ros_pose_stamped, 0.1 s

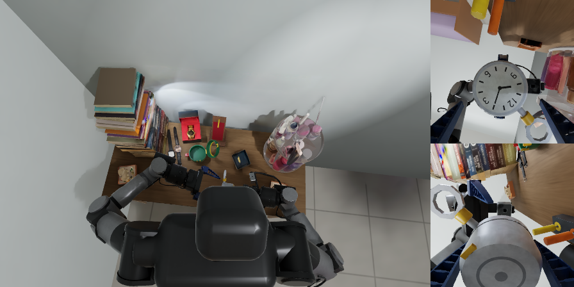R 198 -50 157, 17 97 -15, -18 -12 -98, 86. L 214 -3 174, -28 -91 -32, 95 -21 -24, 100. Camera 70 10 1239, 32 -1 -95, 1 -100 1
right_pose: {position: {x: 0.1983, y: -0.0502, z: 0.1566}, orientation: {x: -0.749, y: 0.124, z: -0.006, w: 0.650}}
right_gripper: {position: 0.0859}
left_pose: {position: {x: 0.2138, y: -0.0031, z: 0.1744}, orientation: {x: 0.585, y: 0.562, z: -0.510, w: 0.286}}
left_gripper: {position: 0.1001}

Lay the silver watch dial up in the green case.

right_pose: {position: {x: 0.2004, y: -0.0494, z: 0.1598}, orientation: {x: -0.747, y: 0.123, z: -0.007, w: 0.654}}
right_gripper: {position: 0.0735}
left_pose: {position: {x: 0.2139, y: -0.0031, z: 0.1744}, orientation: {x: 0.586, y: 0.562, z: -0.510, w: 0.286}}
left_gripper: {position: 0.1010}
